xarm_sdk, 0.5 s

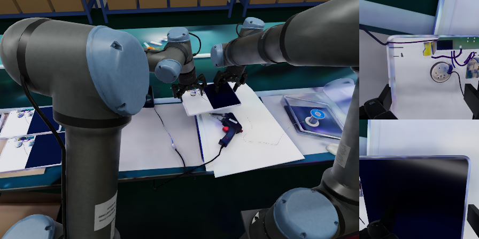R 587 -285 83, -5 19 -98, 18 -96 -20, 88. L 558 -125 83, 3 -19 -98, 19 -96 20, 88. Camera -120 -7 727, 65 -6 -75, -10 -100 0
right.set_servo_cartesian([587.3, -285.2, 83.2, -168.6, 0.5, 10.7])
right.set_gripper_position(850)
left.set_servo_cartesian([558.1, -125.3, 82.9, 168.7, 0.3, 11.1])
left.set_gripper_position(850)

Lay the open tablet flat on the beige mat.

right.set_servo_cartesian([561.9, -260.1, 85.3, -168.2, -0.1, 10.2])
left.set_servo_cartesian([536.1, -105.9, 84.4, 168.1, 0.1, 9.9])
